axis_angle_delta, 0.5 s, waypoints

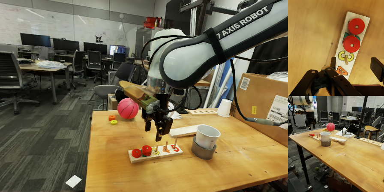R 514 334 99, 3 0 -100, 95 32 2, 57. Camera 106 510 387, 91 -28 -32, -26 -96 11

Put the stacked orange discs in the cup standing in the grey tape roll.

position: 0.2 0.4 -1.1; rotation: 0.10 0.92 -0.38 1.7; gripper: 5.7
